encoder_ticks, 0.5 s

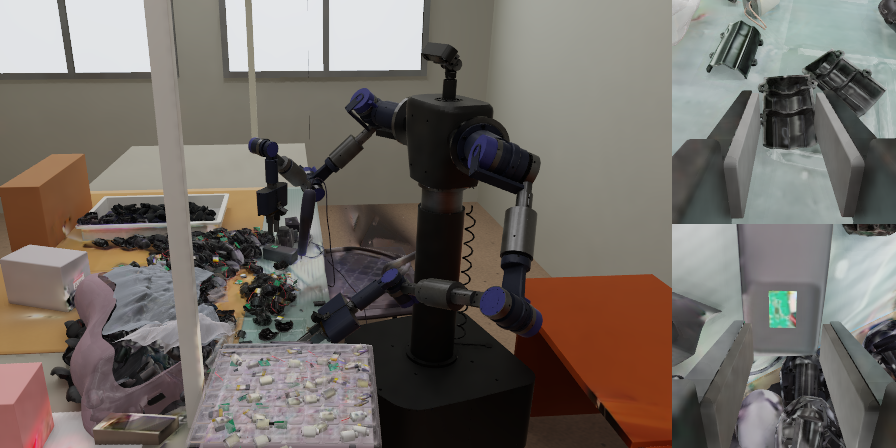R joints 130 -66 -95 -96 32 131 -106, 451 -344 114, 1 0 -100, 74 67 1, 29. L joints 68 49 -22 -104 21 63 -91, 544 316 22, 80 -11 -58, -13 -99 1, 25. Camera 940 1675 892, -32 -88 -34, -94 34 0
3529,1294,964,960,2415,3544,845,29,2824,2608,1797,867,2284,2760,1015,25

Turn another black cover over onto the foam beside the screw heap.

3526,1294,966,964,2417,3541,843,29,2826,2597,1796,828,2280,2786,1031,22
